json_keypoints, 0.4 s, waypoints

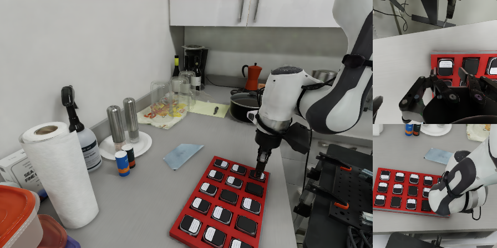R 358 116 50, 1 0 -100, -22 98 -1, 56. Camera 248 645 483, 56 -67 -48, -76 -65 2
{"arm": {"points": [357.7, 116.9, 169.9, 366.7, 79.4, 50.1, 350.0, 153.3, 49.7]}}

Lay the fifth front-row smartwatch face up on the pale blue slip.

{"arm": {"points": [358.4, 115.5, 150.6, 367.3, 78.5, 30.7, 349.7, 152.0, 30.5]}}
